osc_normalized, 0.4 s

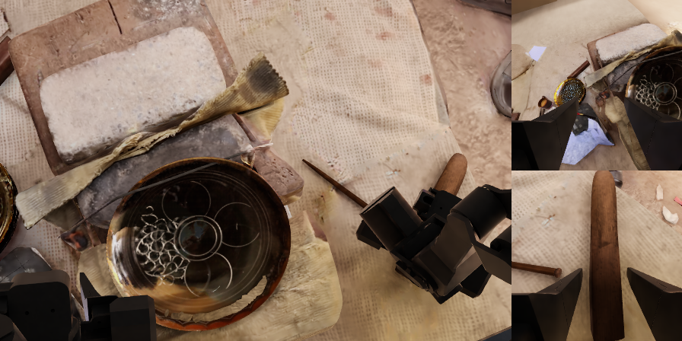R 231 -226 18, 28 -30 -91, -77 -64 -2, 53. L 277 232 419, 76 -11 -65, -27 -95 -15, 56. Camera 93 97 1193, 27 -11 -96, -38 -92 0

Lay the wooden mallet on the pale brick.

[-0.005, 0.000, -0.019, -0.001, -0.006, 0.010, -0.23, 0.000, 0.000, 0.000, 0.000, 0.000, 0.000, -0.30]
